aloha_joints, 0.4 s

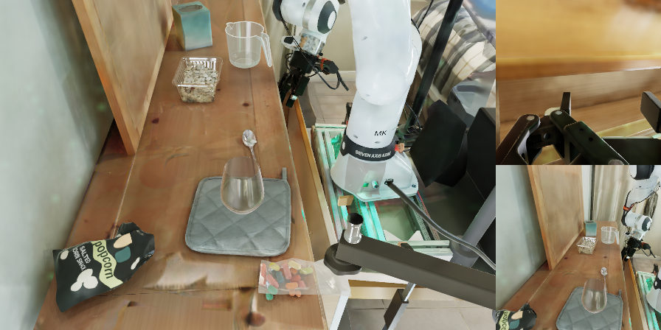R joints -24 24 -51 -141 52 114 -131, 184 -308 -51, 38 49 -78, -35 86 37, 70. Camera 286 736 610, 1 -75 -67, -100 -2 0
[-0.420, 0.414, -0.883, -2.459, 0.914, 1.986, -2.291, 0.80]

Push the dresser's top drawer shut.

[-0.402, 0.339, -0.967, -2.469, 0.814, 1.963, -2.255, 0.71]
